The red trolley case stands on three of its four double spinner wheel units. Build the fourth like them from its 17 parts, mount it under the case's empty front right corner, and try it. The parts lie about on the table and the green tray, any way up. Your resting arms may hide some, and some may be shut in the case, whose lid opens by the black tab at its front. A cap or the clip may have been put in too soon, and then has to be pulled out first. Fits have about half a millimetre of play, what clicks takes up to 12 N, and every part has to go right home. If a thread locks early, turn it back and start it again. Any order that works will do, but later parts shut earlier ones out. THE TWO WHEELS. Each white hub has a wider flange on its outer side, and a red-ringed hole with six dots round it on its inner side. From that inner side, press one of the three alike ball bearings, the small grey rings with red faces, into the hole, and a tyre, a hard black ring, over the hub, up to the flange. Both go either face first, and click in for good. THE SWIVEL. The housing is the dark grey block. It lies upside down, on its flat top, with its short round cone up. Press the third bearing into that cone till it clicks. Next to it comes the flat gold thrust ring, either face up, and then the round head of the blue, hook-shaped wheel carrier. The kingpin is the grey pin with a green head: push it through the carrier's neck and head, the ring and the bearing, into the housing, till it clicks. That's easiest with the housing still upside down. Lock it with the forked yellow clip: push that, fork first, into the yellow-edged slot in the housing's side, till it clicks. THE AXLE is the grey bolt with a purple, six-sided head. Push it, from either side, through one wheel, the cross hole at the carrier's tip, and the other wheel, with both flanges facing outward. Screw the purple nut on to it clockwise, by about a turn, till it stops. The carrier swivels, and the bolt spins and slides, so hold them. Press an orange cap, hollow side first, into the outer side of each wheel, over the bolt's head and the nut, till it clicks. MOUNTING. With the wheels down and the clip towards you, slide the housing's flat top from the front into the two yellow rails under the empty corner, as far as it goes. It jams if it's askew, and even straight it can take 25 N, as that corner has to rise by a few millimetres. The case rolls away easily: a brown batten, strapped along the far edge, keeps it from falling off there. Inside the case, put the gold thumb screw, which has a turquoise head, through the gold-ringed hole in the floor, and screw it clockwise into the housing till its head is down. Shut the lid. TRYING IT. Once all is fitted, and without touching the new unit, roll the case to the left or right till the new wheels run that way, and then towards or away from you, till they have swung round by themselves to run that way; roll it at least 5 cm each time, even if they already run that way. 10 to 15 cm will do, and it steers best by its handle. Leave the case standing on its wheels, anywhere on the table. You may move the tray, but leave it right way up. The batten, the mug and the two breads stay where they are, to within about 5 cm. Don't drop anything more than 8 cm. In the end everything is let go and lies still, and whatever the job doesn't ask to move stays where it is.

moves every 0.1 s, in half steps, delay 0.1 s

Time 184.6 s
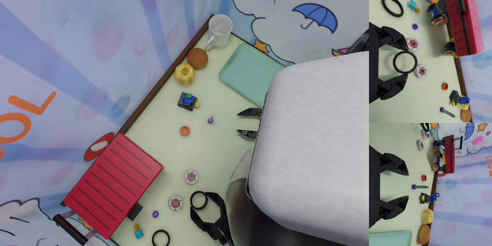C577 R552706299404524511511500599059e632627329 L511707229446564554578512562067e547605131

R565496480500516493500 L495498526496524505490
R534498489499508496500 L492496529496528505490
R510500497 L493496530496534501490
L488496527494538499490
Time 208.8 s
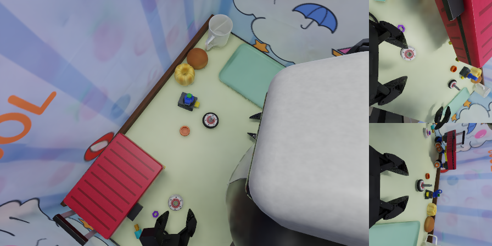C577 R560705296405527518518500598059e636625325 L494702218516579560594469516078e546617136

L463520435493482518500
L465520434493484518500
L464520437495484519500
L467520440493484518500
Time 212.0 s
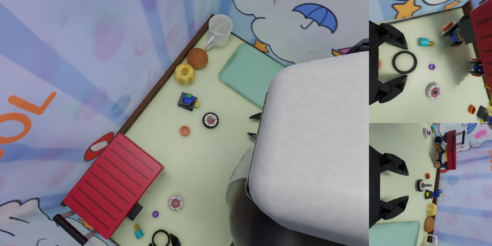C577 R560705296405527518518500598059e636625325 L476719191476582552591500541070e552607134

L500502500500500500486
L500500500500500500486
L500500500500500500486
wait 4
L512460509500506503490
L522420519502510506490
L537432532503518510490
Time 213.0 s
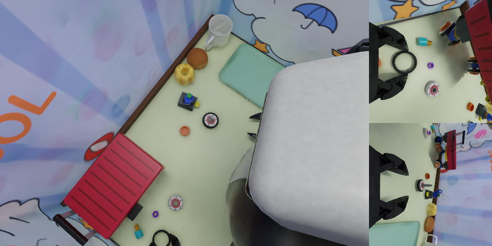C577 R560705296405527518518500598059e636625325 L478712193477581553592502538067e554604134

L550466539503524513490
L552486538504520509490
L550490545505526506490e485476487
L547490552503534508490e470484480
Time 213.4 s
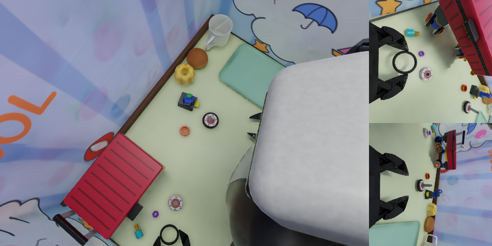C577 R560705296405527518518500598059e636625325 L486707199478579558597508525067e556597133

L538492556501538504490
L526496553500538500490
L509498551498540497490
L499500548495540496490
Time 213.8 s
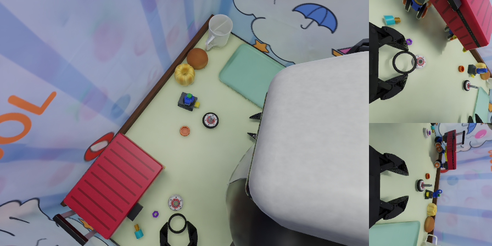C577 R560705296405527518518500598059e636625325 L493707210496579561600509496067e545598128

L492500549495538496490
L494500548495538494490
L492500546495538494490
L492500542495534494490
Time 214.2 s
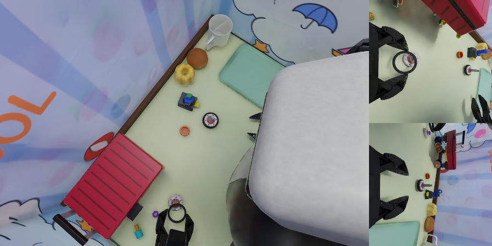C577 R560705296405527518518500598059e636625325 L492707218515581556595503469067e529605126

L495500529496524495490
L498508517499512498490
L500516507500506500490
L501518504
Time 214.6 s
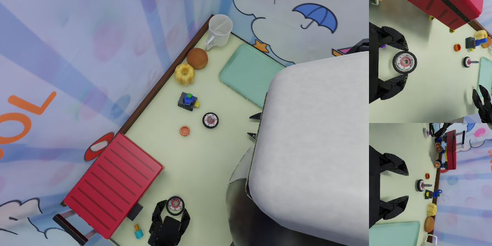C577 R560705296405527518518500598059e636625325 L491709222523582552591501459067e517610127

L501516504500504500490
L501514504
L500514503499504498490
L500510503
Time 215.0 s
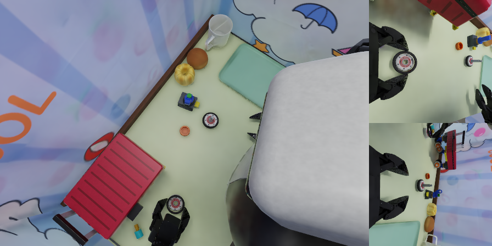C577 R560705296405527518518500598059e636625325 L491712223524582552590500457067e515612127

L501504502
L503502500
hold
hold
